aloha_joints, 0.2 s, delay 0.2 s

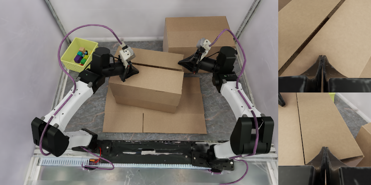R joints 8 86 64 11 -62 -8, 374 -103 285, 33 94 -8, 94 -33 -2, 0. L joints -20 70 64 -18 36 15, 311 96 277, 49 -80 -34, -85 -52 2, 0. Camera -166 -6 977, 46 10 -88, 13 -99 -4
[-0.342, 1.228, 1.111, -0.320, 0.632, 0.259, 0.00, 0.134, 1.498, 1.117, 0.198, -1.083, -0.148, 0.00]

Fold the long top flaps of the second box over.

[-0.338, 1.217, 1.039, -0.229, 0.666, 0.286, 0.00, 0.147, 1.505, 1.049, 0.278, -1.087, -0.151, 0.00]
